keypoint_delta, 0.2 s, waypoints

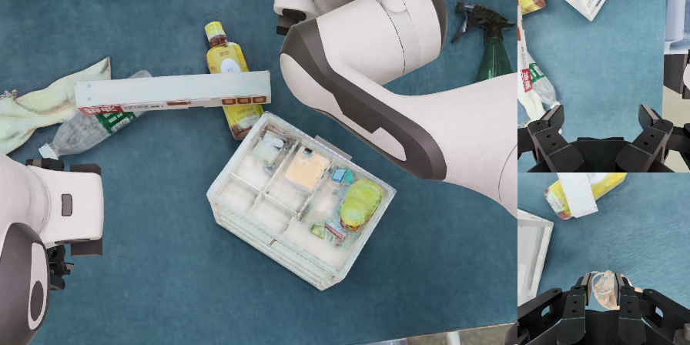R 110 918 387, 1 100 0, 24 0 97, 26. L -236 795 109, 1 100 4, 6 4 -100, 85. Camera 1110, 0 98 22, 100 0 0

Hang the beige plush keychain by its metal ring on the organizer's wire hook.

R490476496504499526497499473
